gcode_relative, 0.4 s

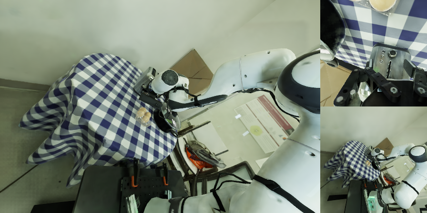R 634 43 107, 57 -35 -74, 25 93 -25, 70. Camera 74 422 461, 64 -63 -45, -15 -67 73

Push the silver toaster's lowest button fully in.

G91 G1 X-1.2 Y0.1 Z0.1 A0.0 B0.0 C0.0 S70.1
